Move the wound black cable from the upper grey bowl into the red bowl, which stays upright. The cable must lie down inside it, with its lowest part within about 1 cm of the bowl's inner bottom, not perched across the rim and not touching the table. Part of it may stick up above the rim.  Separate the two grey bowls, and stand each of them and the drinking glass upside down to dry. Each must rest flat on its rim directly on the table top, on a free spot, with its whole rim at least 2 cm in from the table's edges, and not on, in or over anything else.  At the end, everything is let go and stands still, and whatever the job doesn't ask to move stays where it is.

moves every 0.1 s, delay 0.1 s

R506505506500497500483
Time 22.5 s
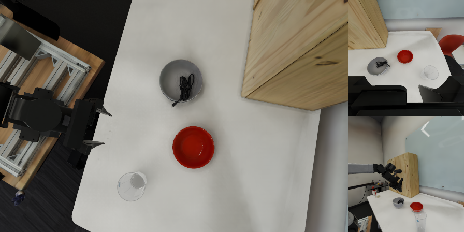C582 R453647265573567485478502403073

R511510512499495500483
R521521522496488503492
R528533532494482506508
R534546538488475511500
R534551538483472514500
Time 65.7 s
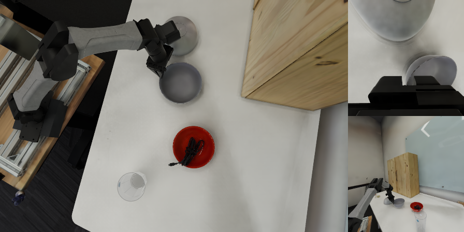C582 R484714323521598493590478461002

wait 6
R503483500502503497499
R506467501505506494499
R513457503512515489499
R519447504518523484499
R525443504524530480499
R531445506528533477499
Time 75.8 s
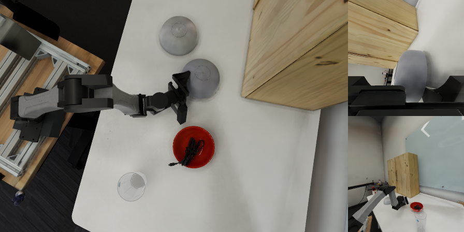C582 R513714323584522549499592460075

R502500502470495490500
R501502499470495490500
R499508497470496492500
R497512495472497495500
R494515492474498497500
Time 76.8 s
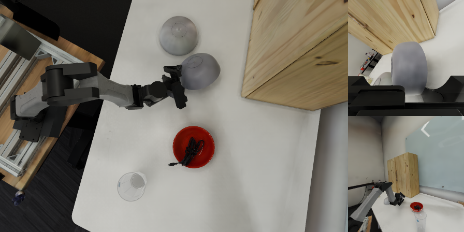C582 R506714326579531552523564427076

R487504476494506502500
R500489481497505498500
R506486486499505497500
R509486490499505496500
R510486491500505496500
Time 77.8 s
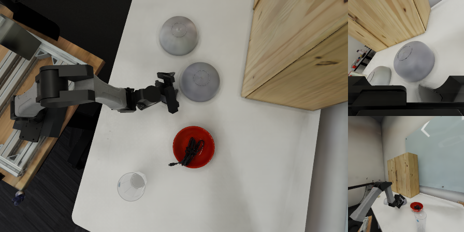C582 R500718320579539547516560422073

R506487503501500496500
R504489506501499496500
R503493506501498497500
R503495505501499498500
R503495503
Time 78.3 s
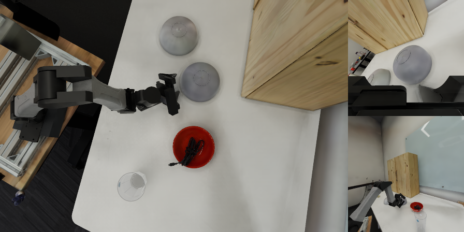C582 R501716319581538545516559421073

R503495503
R503495503
R503496503
R503496503
R502497502
R502498502
R502498502
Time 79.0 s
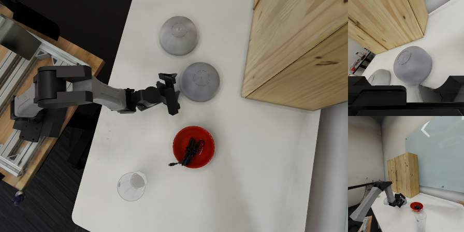C582 R502716319581537545516559421073

R501499502
R501499502
hold
hold
hold
hold
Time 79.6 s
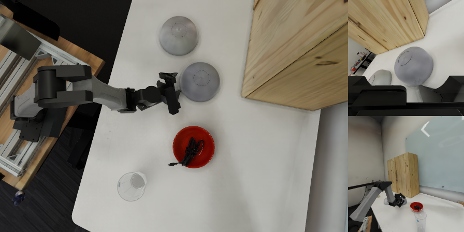C582 R502715319582536545517559421073

hold
R497483495500500498500
R494466491500501496500
R481460479498501496500
R466466468496501499500
R450484452491498503500
R439501441486495506500
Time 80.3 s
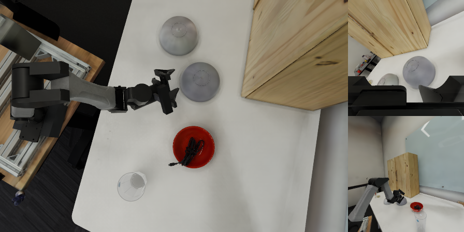C582 R499698315585529544521557421073

R431511437482490508500
R426515439480486509500
R424519442482484509500
R421524444484483509500
R419530445489485509500
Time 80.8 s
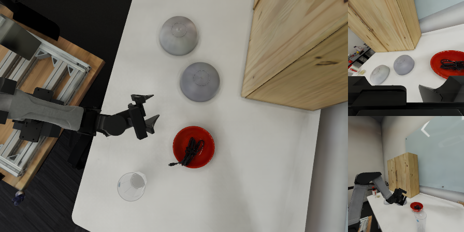C582 R480691288584537540525539411073

R418532448492487508500
R421529450496491504500
R426523452498493500500
R433518451499496494500
R439515451499498490500
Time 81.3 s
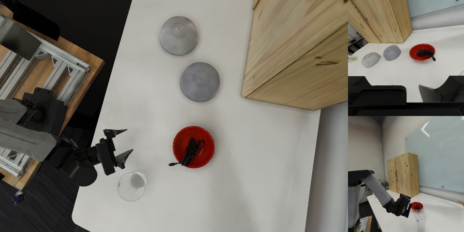C582 R456696257584542535525527407073

R448514450498499485500
R456516449498500482500
R470519445497499479500
R480518442495498476500
R495521451494495477500
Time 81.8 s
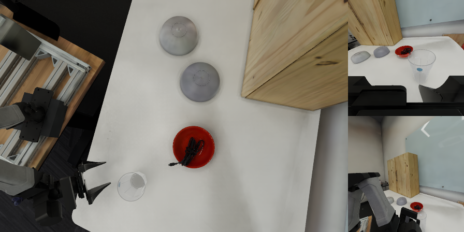C582 R439701228593529524521515403073

R505524460495493478500
R517532480497490482500
R524539492499488484500
R525541508502488488500
R527541518504488491500
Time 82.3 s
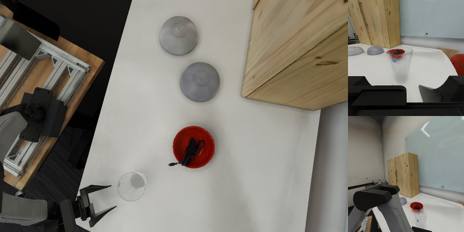C582 R443711209595511530530498405073

R520533522505490494500
R513527520505493496500
R504519514505496497500
R498514510505498498500
R496512509505499499500
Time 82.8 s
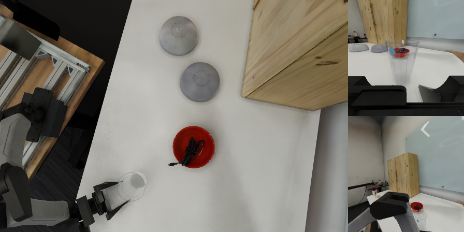C582 R452720212591506540540495409073

R495512511506499500500
R494513513507499500500
R494513514507499500500
R494512512507500501500
R496507508505500501500
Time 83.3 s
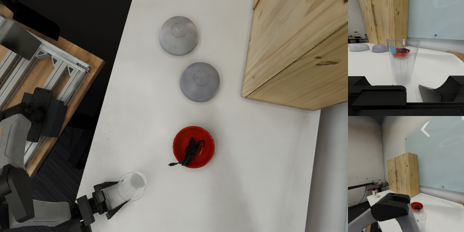C582 R452721213591505541541497409073

R498502503
hold
hold
hold
hold
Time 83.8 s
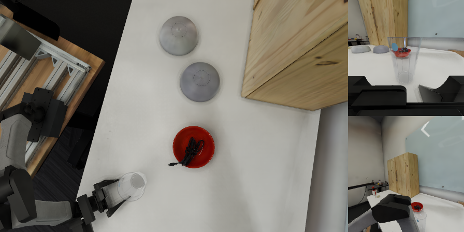C582 R451722215591504541541499409073

R505501505500498500500
R511501511500496500500
R515502514500494500500
R518504516500493500500
R518504513500494500500
R517502507499495500500
R517499503499495499500
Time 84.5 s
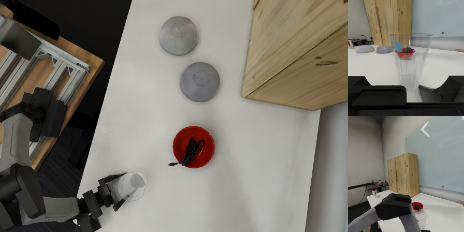C582 R455724220588504547547500412073

R517498501498496499500
R513499500499497499500
R511499501500497500500
R511499501
R512499500499497500500
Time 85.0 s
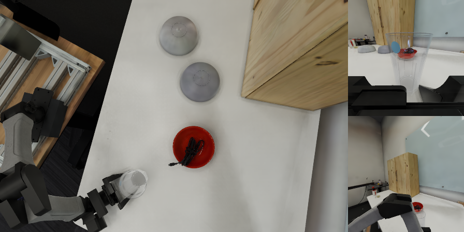C582 R459724222586503551551500414073

R513499501499497500500
R512499498498497499500
R510499497
R507499497
R506499497
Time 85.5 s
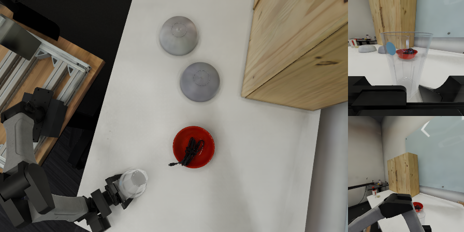C582 R461723222585503553553499415073

R505500498
R505500499
R504500499
R504500499
R504500499
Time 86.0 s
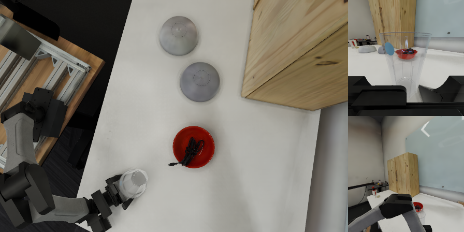C582 R462723222585503553553500415073

R504500500
R503500500
hold
hold
hold
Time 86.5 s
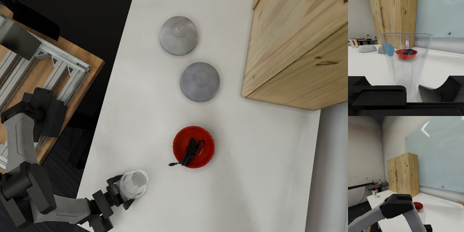C582 R463723222584503554554499416073

hold
R503500501
R505500503500499501500
R506500503
R507500503500498500500
R507501503
R506501503500498501500
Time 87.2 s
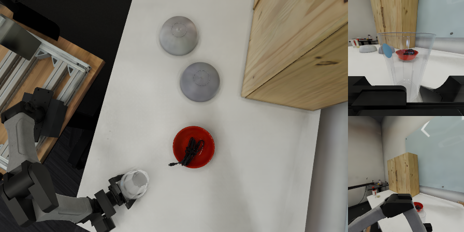C582 R465723223583503555555499417073

R506501502
R506500501
R504500500
R502501499
R501501498
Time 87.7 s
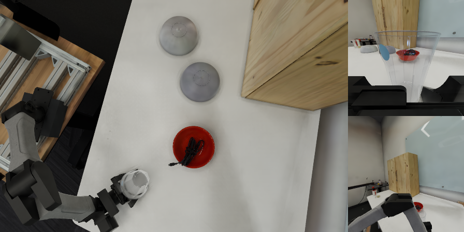C582 R466723224582503557557499418073

hold
hold
hold
hold
R499502502
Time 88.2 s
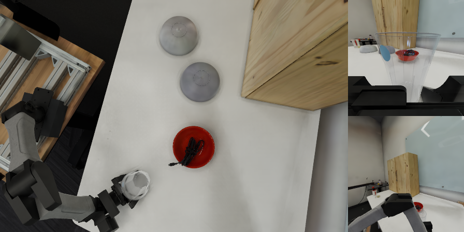C582 R467723223582503557557499418073

R498502502
R499501502
hold
hold
hold
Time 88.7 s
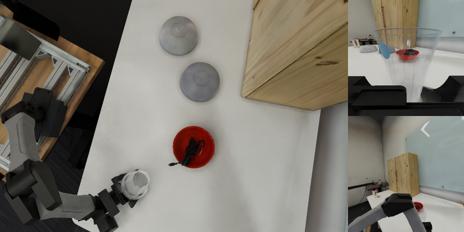C582 R467724224582504556556500417073

R501498499
R501497499
R501497499
R501497499
R501497499499500499495
R501497499499500499495
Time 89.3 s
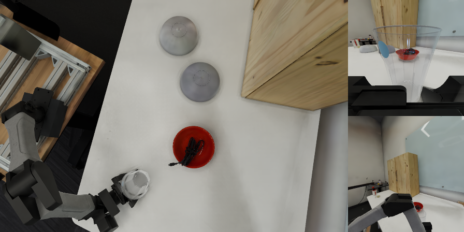C582 R467724224583504556556500417073

R501497499499500499493
R501497499499500499493
R501497499499500499495
R501497499499500499495
R501497499499500500507
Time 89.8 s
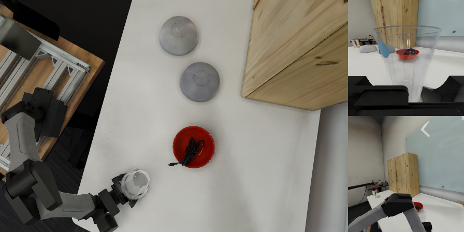C582 R467724224583504556556500417071

R501497499
R501497499
R501498499
R501498499
R500498499
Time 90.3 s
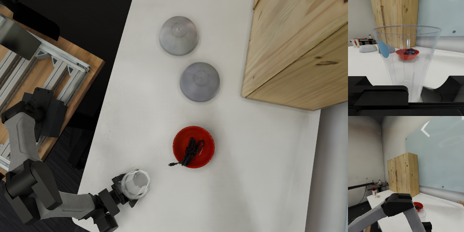C582 R467724224583504556556500417071

R500498499
R500498499
R500498499
R500498499
R500498499
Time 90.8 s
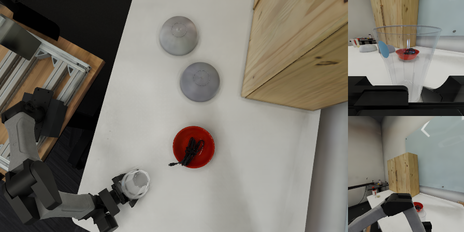C582 R467724224583505556556500417071

R501498499
R501498498
R501498498
R501498498
R501498498
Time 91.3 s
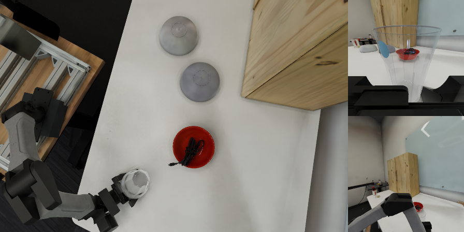C582 R466724224582505556556501417071

R501498498
R501499498
hold
hold
hold
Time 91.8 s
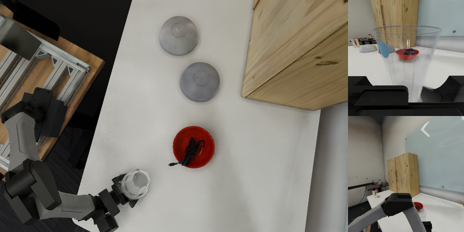C582 R467724223583505556556500417071

hold
R499489502506500503500
R498478503512501508500
R494471508524502517500
R491468512534503525500
R487471517543504532500
R484477521549505538500
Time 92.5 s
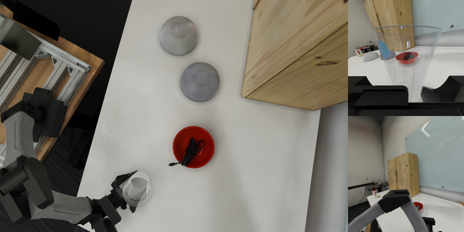C582 R466713224583505556553526419071

R484479523552505541500
R485478522553506542500
R488473519552506542500
R490469516552507542500
R492466515552507542500
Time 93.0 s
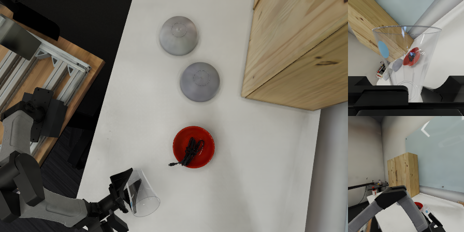C582 R463704229583508555528579446071

R495465512552508542500
R499465509552508541500
R501465506551508541500
R504466504552509541500
R506467501552509542500
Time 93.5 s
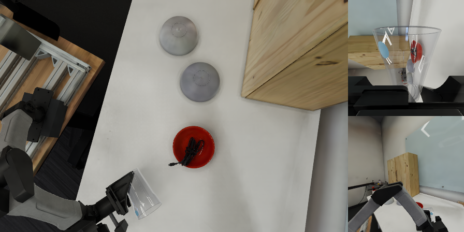C582 R462691231583513554485599500071

R509470498548509539500
R510474497544508536500
R510483497537507530500
R510489497531506526500
R511496495532507527500
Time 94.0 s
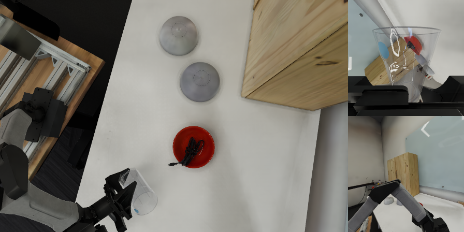C582 R465681230583517553453573549071

R512501492536508530500
R514507489540510533500
R515513488542511535500
R514521489537509530500
R511529492530508525500
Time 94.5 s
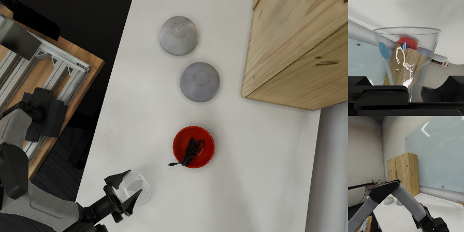C582 R469680226582521553443524579071

R508528495520505517500
R505528498513503512500
R503527501509502509500
R502525502507501507500
R502524503505501506500
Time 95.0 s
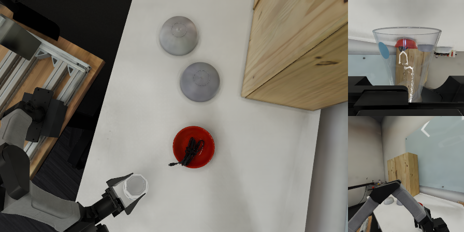C582 R470681223582522553445507583071

R501524504505500506500
R501522504504500505500
R500515504503500504500
R499507502
hold
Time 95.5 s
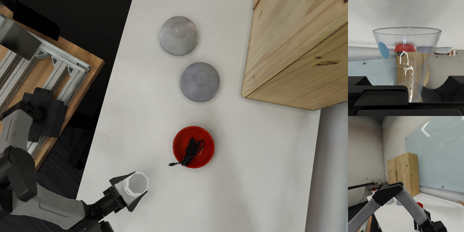C582 R471687224581524553445501583071

hold
hold
hold
hold
R500498500
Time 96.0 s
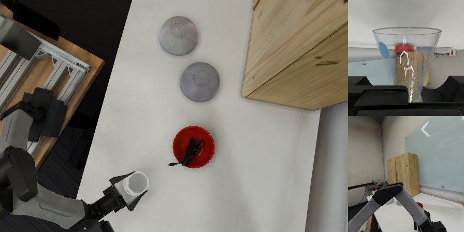C582 R471688224581524554445500583071

R500498500
R500498500
R500497499
R500497499
R500497499
R500497499
R500497499
R500497499
R500498499
R500498499
R500502499500500499509
R500506499
R500509499
R500513499
R500516499
R500519500
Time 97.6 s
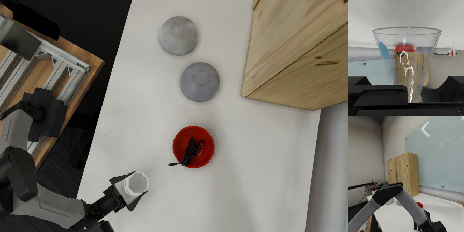C582 R471688224581524553445502583071

R499518500
R499516500
R497513498
R496513497501501500500
R493513495501502501500
